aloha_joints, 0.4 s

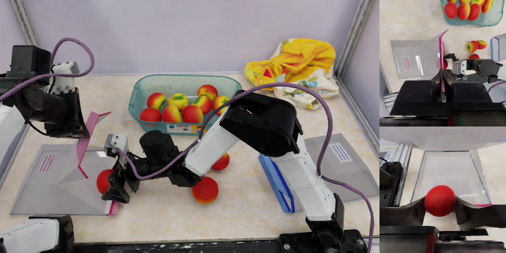R joints 65 125 63 45 -18 -5, 189 218 47, 10 95 -29, 99 -11 -2, 69. L joints -5 51 60 -59 13 -6, 210 246 224, 60 -27 -75, -14 -96 24, 4. Camera -332 30 750, 72 -4 -69, -6 -100 0
[-0.079, 0.892, 1.052, -1.035, 0.225, -0.113, 0.05, 1.133, 2.187, 1.092, 0.791, -0.317, -0.095, 0.80]

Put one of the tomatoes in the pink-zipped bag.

[-0.079, 0.892, 1.052, -1.037, 0.223, -0.109, 0.00, 1.167, 2.277, 1.212, 0.855, -0.280, -0.075, 0.34]
